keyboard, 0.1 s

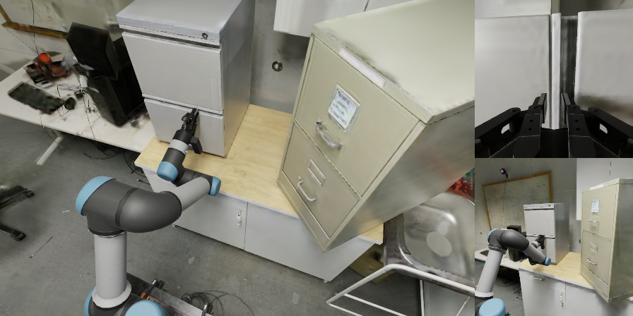R -175 765 828, 30 -19 93, 6 98 18, 20. Camera 1102, 0 79 61, 100 -1 0

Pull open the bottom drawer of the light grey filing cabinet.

> d1 w2 x1
